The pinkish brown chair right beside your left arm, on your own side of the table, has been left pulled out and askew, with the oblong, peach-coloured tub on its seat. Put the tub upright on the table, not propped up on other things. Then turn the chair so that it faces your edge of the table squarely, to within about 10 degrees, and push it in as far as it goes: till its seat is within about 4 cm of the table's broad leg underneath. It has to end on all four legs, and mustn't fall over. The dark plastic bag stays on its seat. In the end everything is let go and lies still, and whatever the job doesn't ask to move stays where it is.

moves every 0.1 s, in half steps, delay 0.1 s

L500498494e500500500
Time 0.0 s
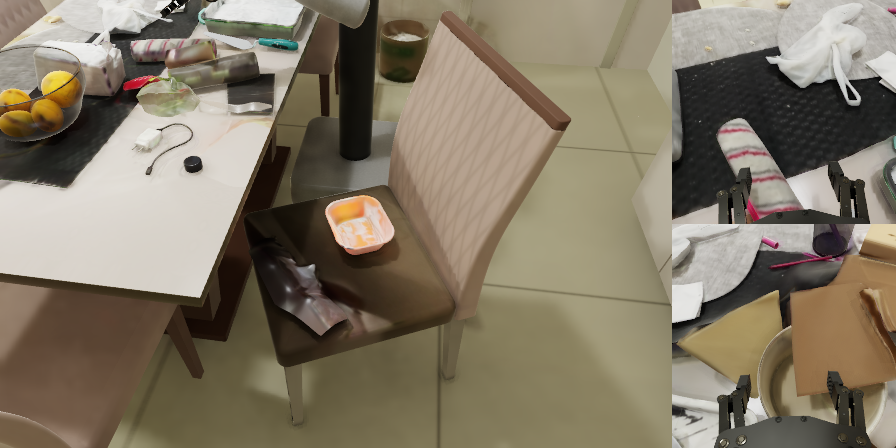C546 R405642731420560498499502600073e532629740 L385643598427559534540497592073e508629573

L497494476500494502500e504502504
L494490446498488504500e508504508
L497488418496482506500e512504512
L502484392496476508500e517506515
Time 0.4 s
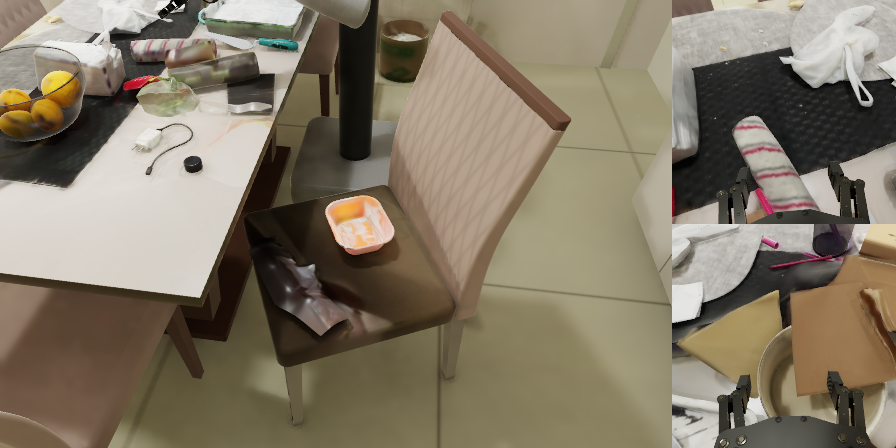C546 R405642731420560498499502600073e532629740 L384641589423557528534499594073e509630575

L512486370496472508500e521506519
L525488349494468506500e523506521
L544492330492464504500e525506523
L568496318492460502500e529506527
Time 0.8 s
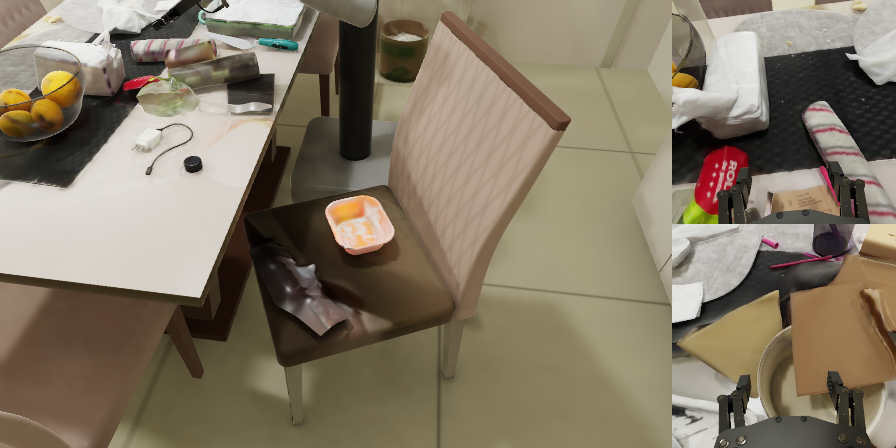C546 R405642731420560498499502600073e532629740 L389638559416554508513505599073e513631579

L596504309490458500500e531506529
L622510308490456496500e533504531
L650516311490454492500e533504531
L676520322488454488500e535502533
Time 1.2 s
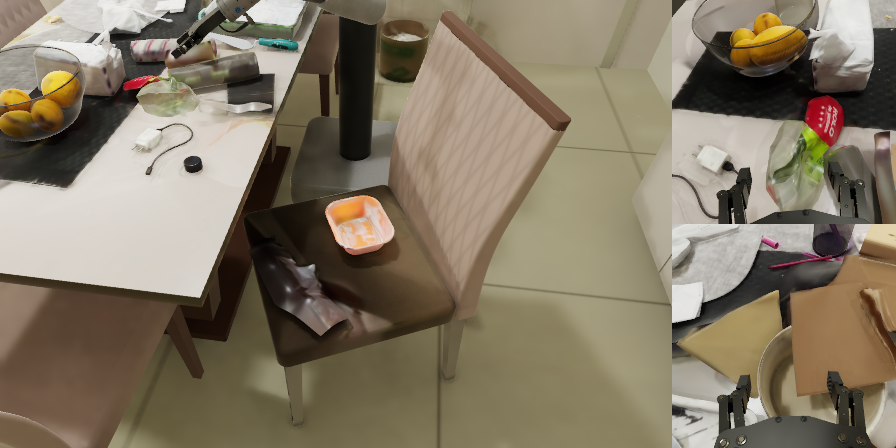C546 R405642731420560498499502600073e532629740 L412639521420555478483513598073e520632585

L703524337489452484500e537500535
L721524358491452482500e535498535
L732520382491454480500e535498535
L739518408493456478500e533496535
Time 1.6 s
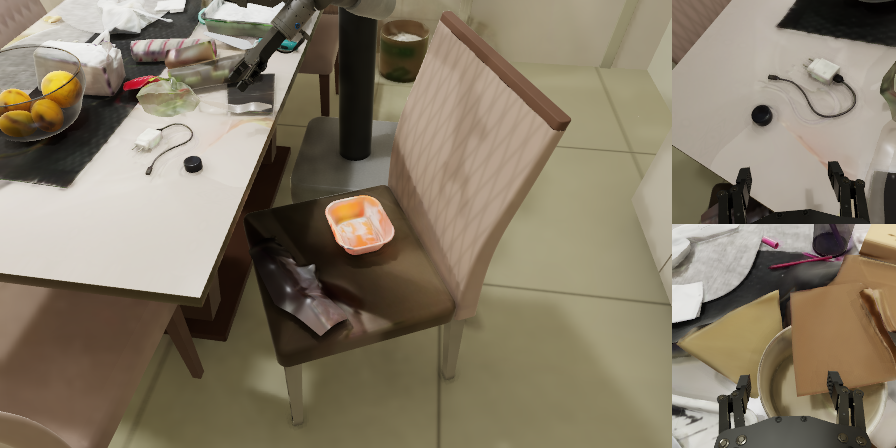C546 R405642731420560498499502600073e532629740 L455644492439562450455525586073e526632591

L742514434495458478500e531494533
L733510456497460478500e529494531
L719506477499462478500e525494527
L696500493499468480500e523494525
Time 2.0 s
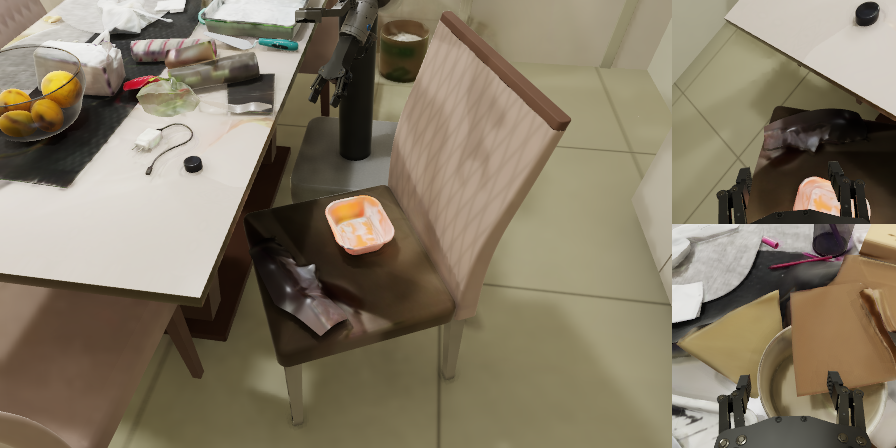C546 R405642731420560498499502600073e532629740 L501646481466568435438535570073e532631597

L668496504499472482500e521494523
L636496511502478486500e517494517
L598494513502484490500e510496512
L560496508500490494500e506498508
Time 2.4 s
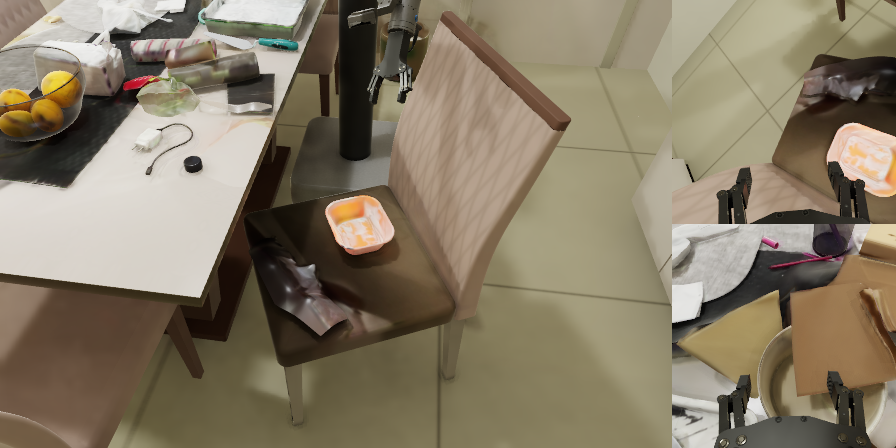C546 R405642731420560498499502600073e532629740 L527645483482571432432541560073e535630601

L524498503e502498504
L506500502
hold
hold
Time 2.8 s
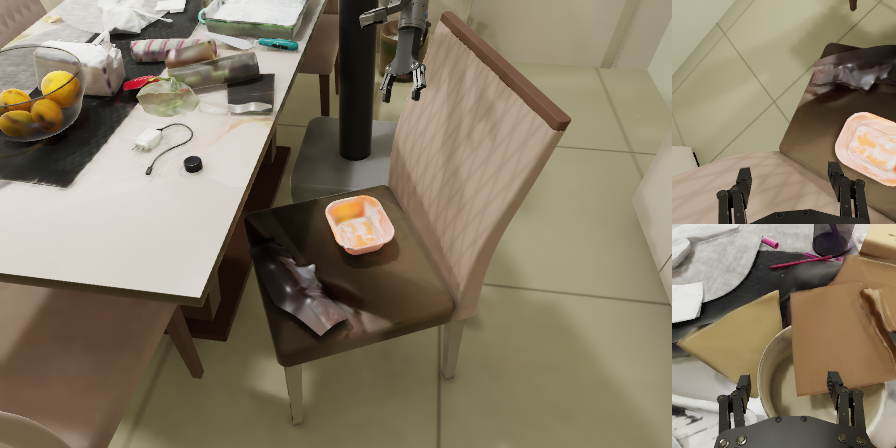C546 R405642731420560498499502600073e532629740 L532645484485571431431543558073e535630602

hold
L498508498e502500500
L486534494504504498500e502498500
L466572493510508494500e504498498
L448606494512512492500e506498498
L432636502516516489500e506496500
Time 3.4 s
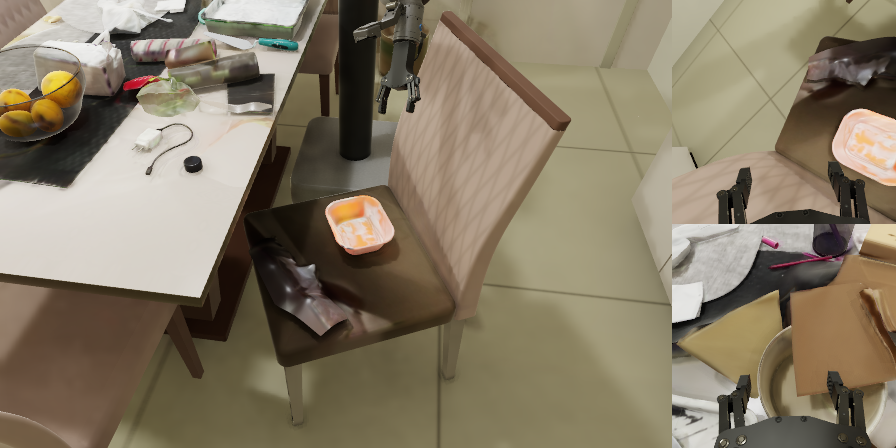C546 R405642731420560498499502600073e532629740 L529654482486573433434543561073e536630602

L429662518518518487500e508496500
L427676538520520485500e508496502
L436686560519520481500e508496502
L445686578519520479500e510496502
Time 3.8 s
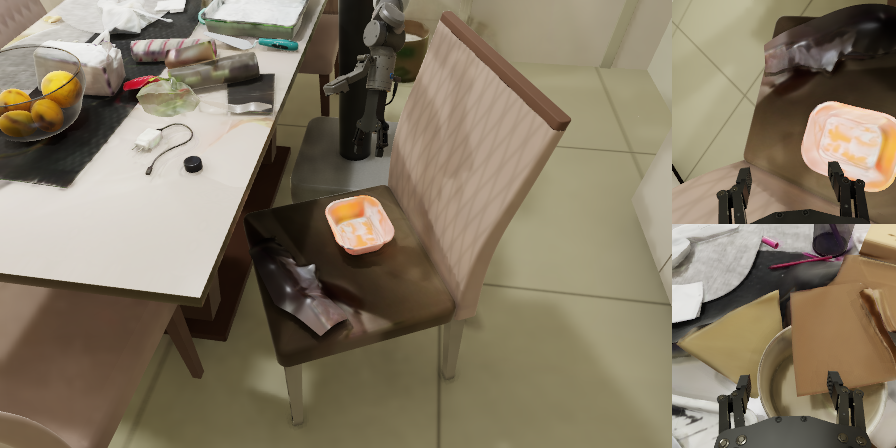C546 R405642731420560498499502600073e532629740 L515686486486581443446542573073e537629602

L457680598517520479500e510496504
L473662603515520479500e508496504
L490640604513520480500e508496504
L501610590509518482500e508496502
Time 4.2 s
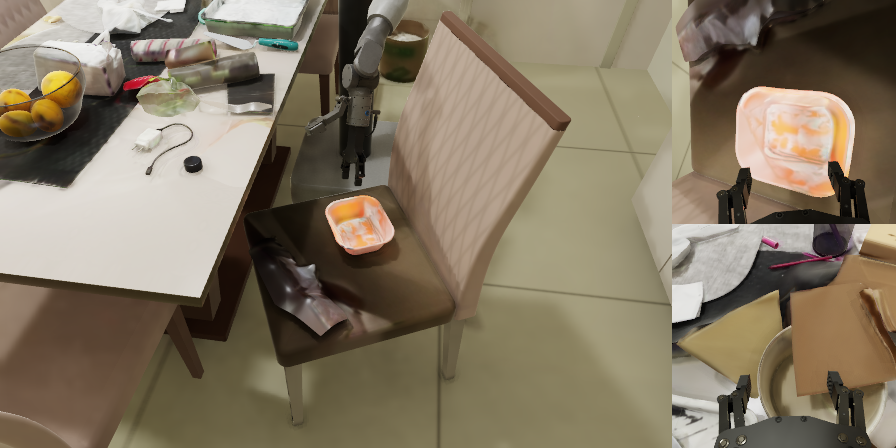C546 R405642731420560498499502600073e532629740 L507723505492588454465541584073e539628603

L507580574508512486500e506498502
L506546546506508492500e504498502
L503520520e502500500
L502506504
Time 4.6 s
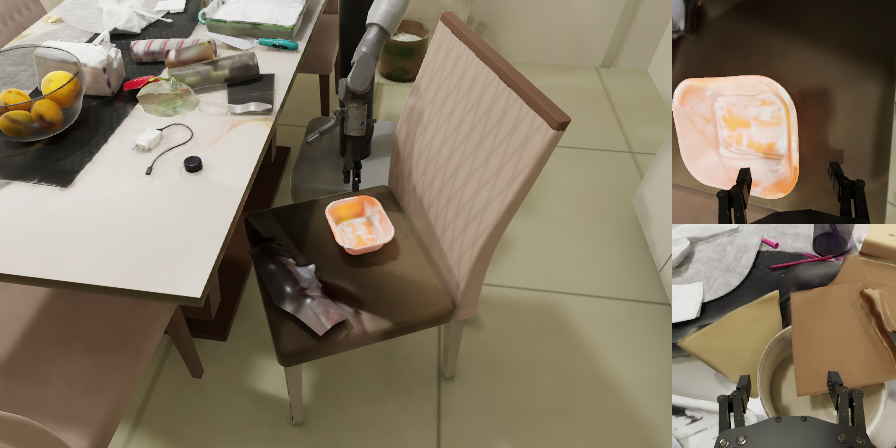C546 R405642731420560498499502600073e532629740 L508734515495590458472540588073e539628603

hold
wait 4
L498516492500500500492
L497534484500500500492
L491540484500498500486
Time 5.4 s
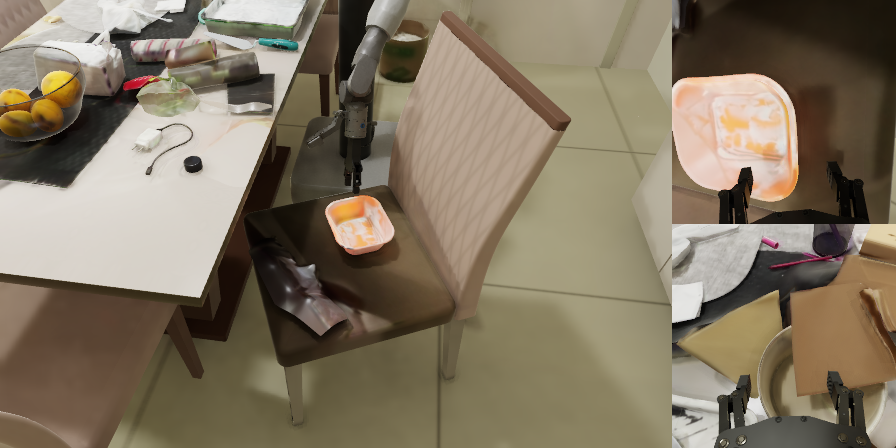C546 R405642731420560498499502600073e532629740 L508737514495590457473540588066e538628600

L494536486500498500490
L494528488500498500494e485504470
L498516494e497498476
L498514496500502500492
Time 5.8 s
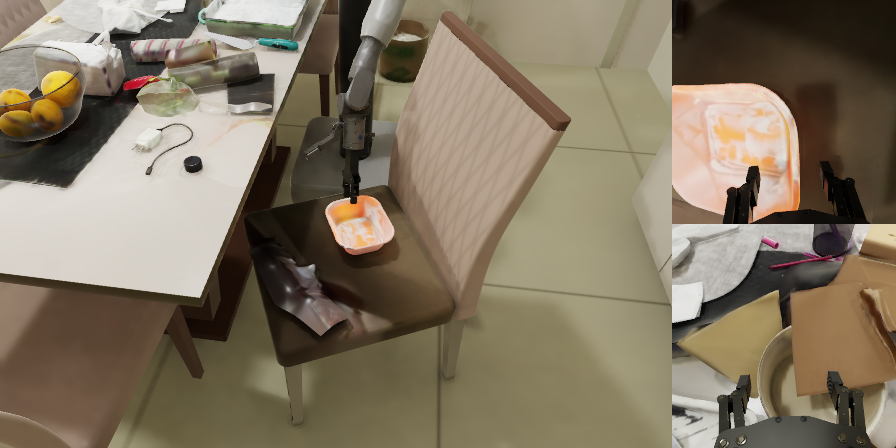C546 R405642731420560498499502600073e532629740 L507743511495590457472541587057e534630595

L502516496500500500492
L498514496502498500495
L492512496
L494512494
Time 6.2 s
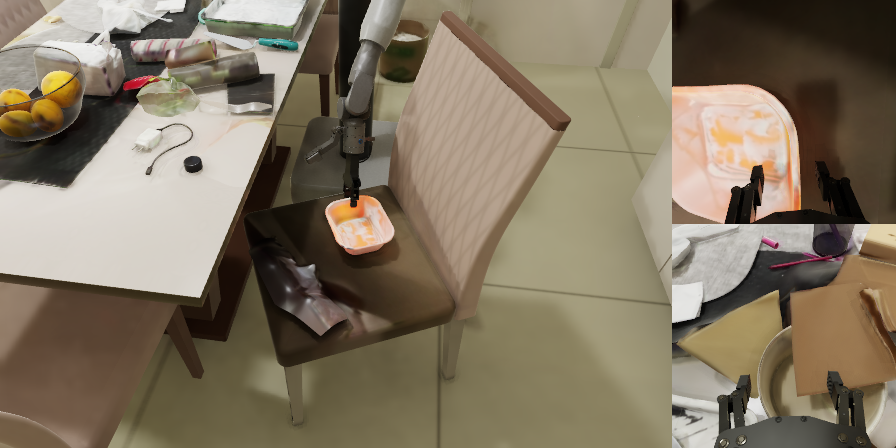C546 R405642731420560498499502600073e532629740 L507745510496590457473540587050e532630593

L494514496
L496512496
L496506498
hold
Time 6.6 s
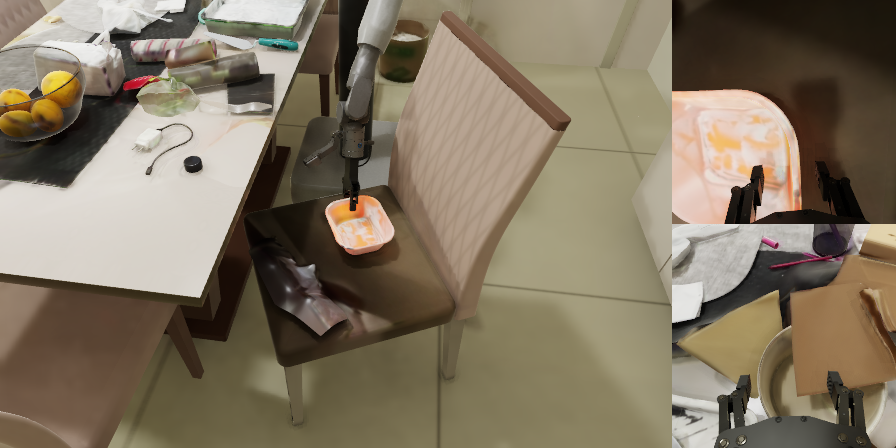C546 R405642731420560498499502600073e532629740 L507747509496590457473540587050e530630591

L496500500
L496500500
L496500500
hold
hold
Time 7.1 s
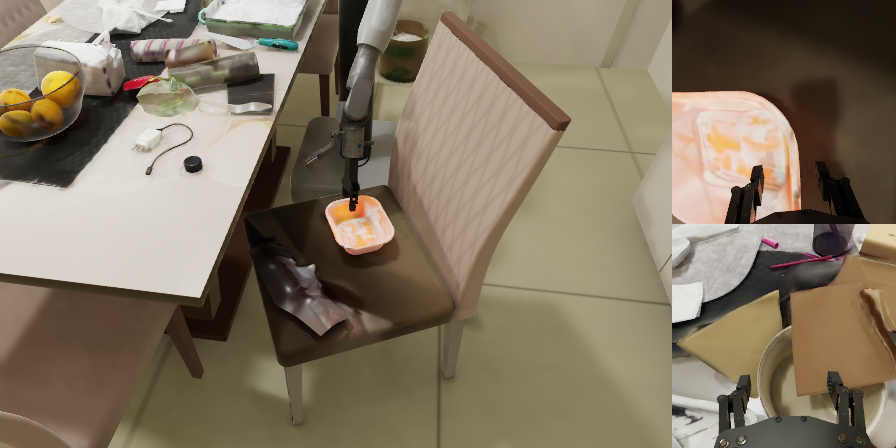C546 R405642731420560498499502600073e532629740 L507747510496590457472540587050e530631591

hold
hold
L500500500498500500460
L500500500498500500460
L500500502500500500463
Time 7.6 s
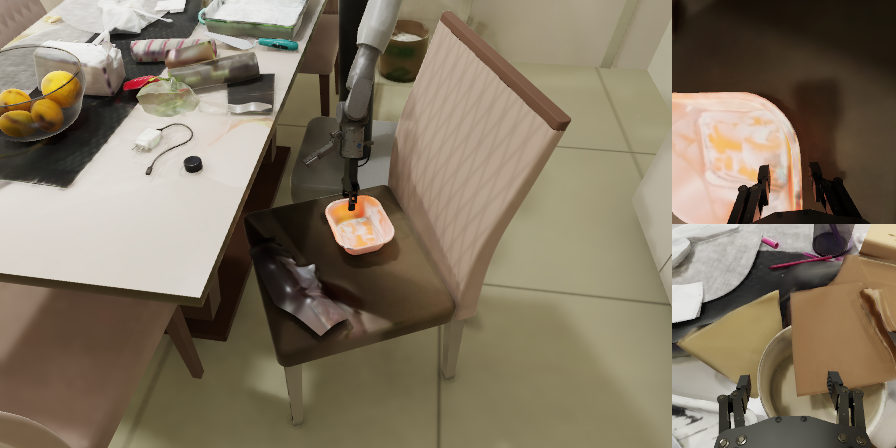C546 R405642731420560498499502600073e532629740 L507747509496590457472540587028e530631591

L500500502500500500481
hold
hold
hold
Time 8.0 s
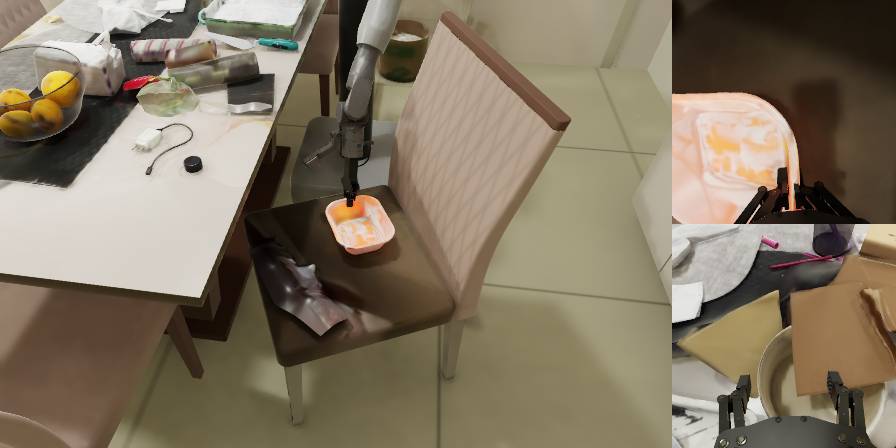C546 R405642731420560498499502600073e532629740 L507747510496590457472540587004e531630592

L498472498
L496444496
L496418490500504500496
L498406488
L495398476
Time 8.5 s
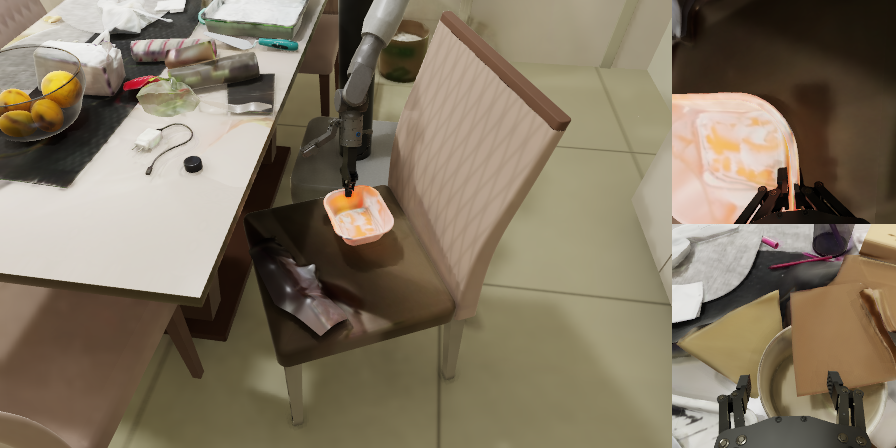C546 R405642731420560498499502600073e532629740 L505733509495591458473539588004e539627594

L493396468498504500496
L488394452e549462462
L488396442498504500496e542458449
L488396440498508498496
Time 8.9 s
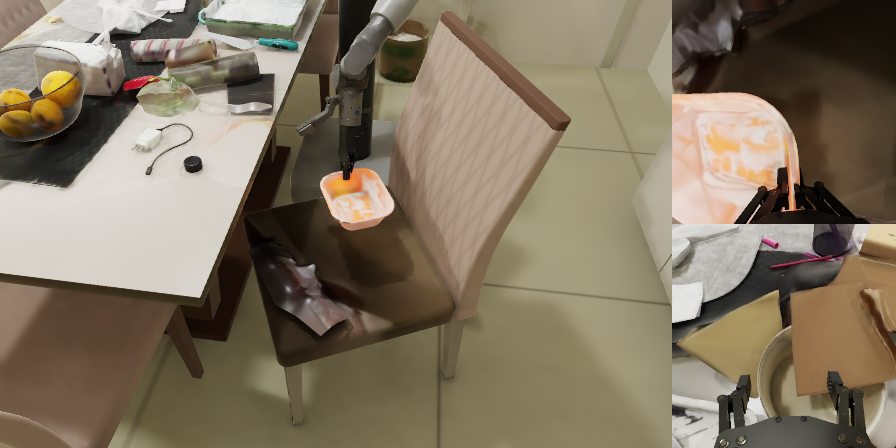C546 R405642731420560498499502600073e532629740 L503713501494591458474539588004e547621590

L488398442498506498496
L488396438
L486396438498504500496
L488396438498506500496
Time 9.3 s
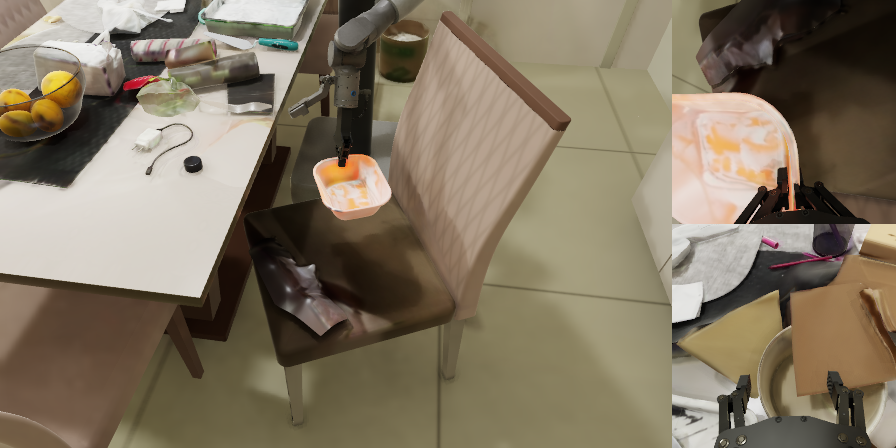C546 R405642731420560498499502600073e532629740 L501695492494591458477539589004e551614580

L490394438498506500496
L490394438
L490396436496504498496
L488398438
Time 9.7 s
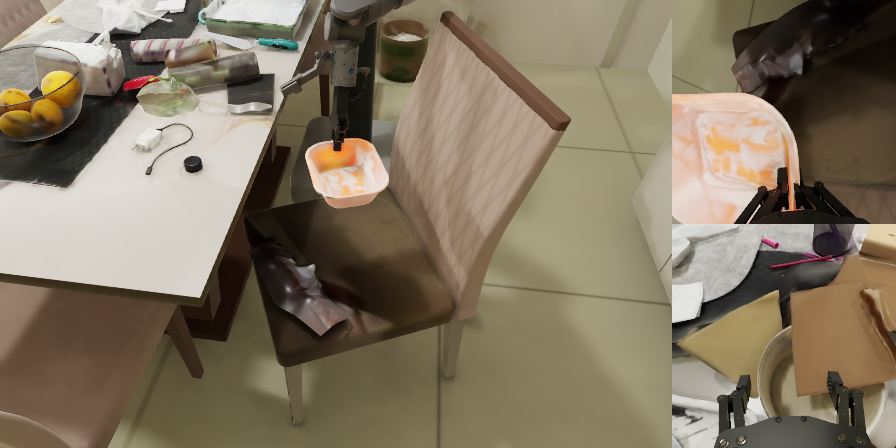C546 R405642731420560498499502600073e532629740 L497672478491590458480540590004e552604567

L490400442498504498496
L492416450
L495432458
L497464478
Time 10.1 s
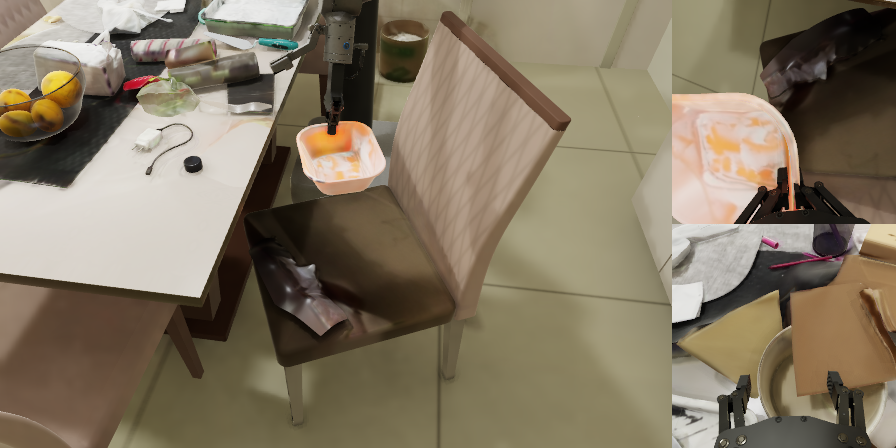C546 R405642731420560498499502600073e532629740 L495656470491590458482540590004e551596559

L502488492
hold
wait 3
L474500495502506500496
L448500488502510500496
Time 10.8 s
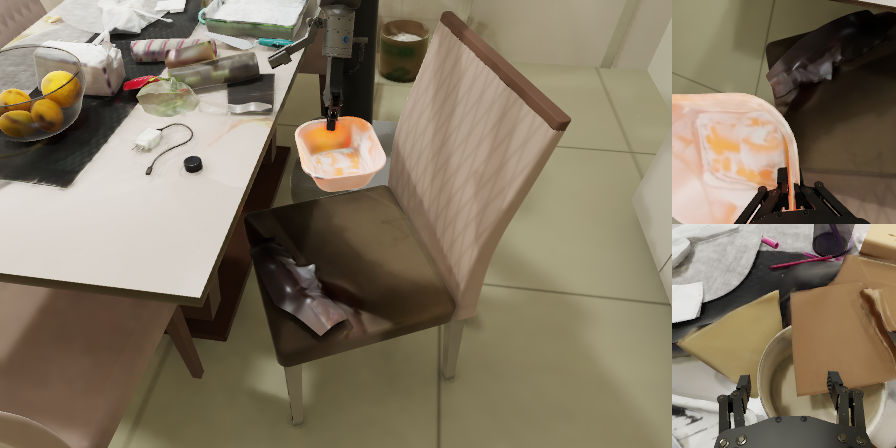C546 R405642731420560498499502600073e532629740 L494653467491590458483540590004e549594556

L427498484500512502496
L425500487500512502496
L425500485500512500496
L423500485500510500496
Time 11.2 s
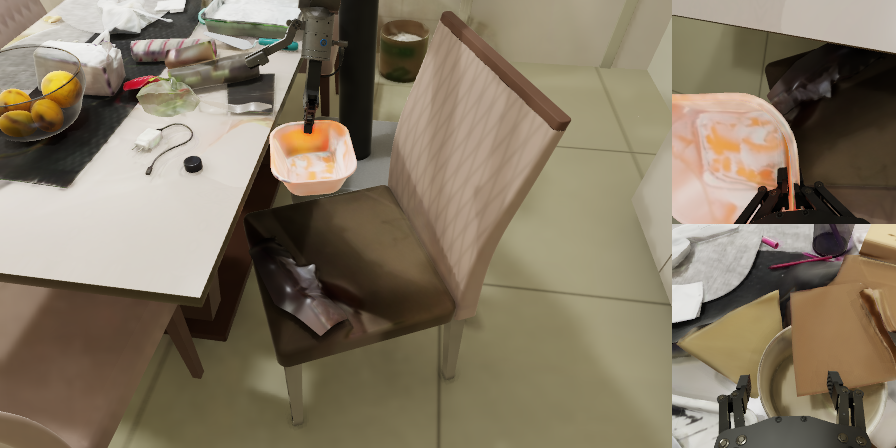C546 R405642731420560498499502600073e532629740 L480653464487590459490540591004e542593549

L423500485500510500496
L423500485500512500496
L452500490498508500496
L452498490498508502496
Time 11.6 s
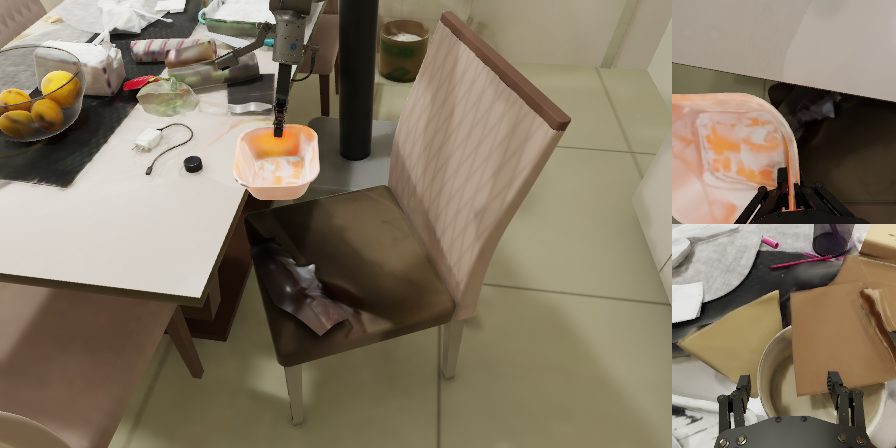C546 R405642731420560498499502600073e532629740 L467653461484590459496541591004e532592544

L439500486500510502496
L423496483500512500496
L452498490500506500496
L450498490500506500496
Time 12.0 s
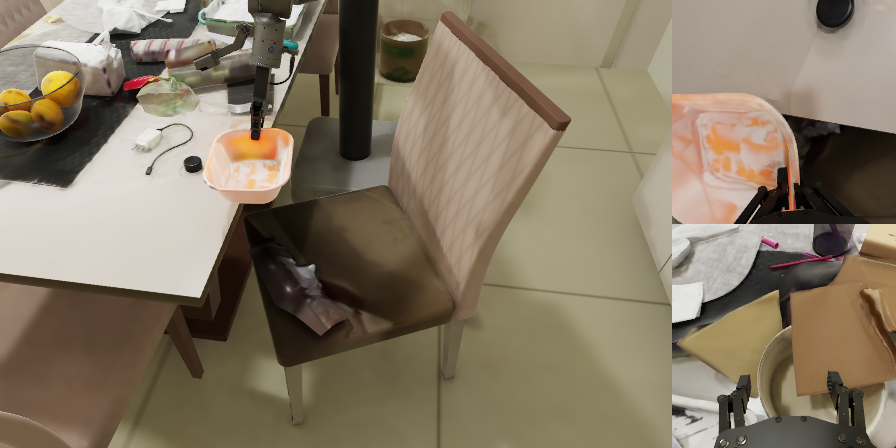C546 R405642731420560498499502600073e532629740 L455652459481590461502540591004e524590540

L437502486500510500496
L421496483498512500496
L454498490500506500496
L454500490500506500496
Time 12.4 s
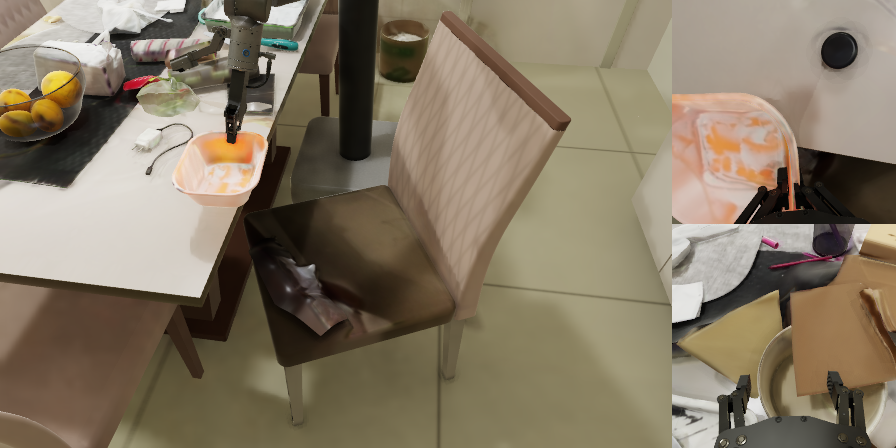C546 R405642731420560498499502600073e532629740 L444652456479590462507540591004e514587537

L439506486500510500496
L429502484498510500496
L444520488498506500496
L456534491498504500496
